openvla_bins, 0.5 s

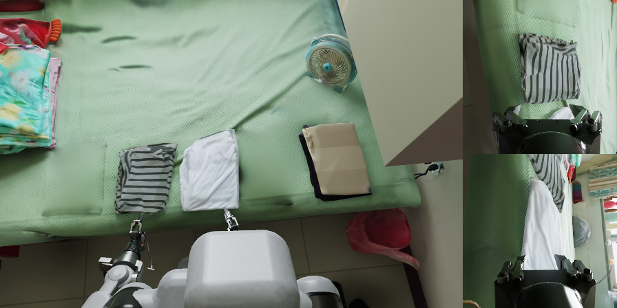R -24 249 1482, -37 -67 65, -5 -68 -73, 49. L -343 274 1355, 1 -43 90, 1 -90 -43, 87. Camera 1504, -1 -38 -92

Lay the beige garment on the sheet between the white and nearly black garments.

177 128 109 114 138 136 144 128 128 128 128 128 128 253
